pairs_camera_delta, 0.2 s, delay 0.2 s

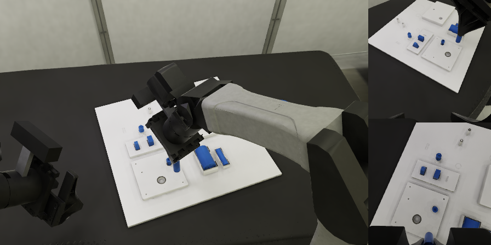R -18 80 749, -31 31 90, 77 -47 42, 13. L -230 143 662, 49 -1 87, 78 45 -43, 73. Camera 711, -1 -66 -75

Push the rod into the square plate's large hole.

R: position x=-35 y=+26 z=+24 rotation rx=+0.8 ry=-3.9 rz=-4.5 grip=-13 | L: position x=+0 y=+0 z=+0 grip=+1
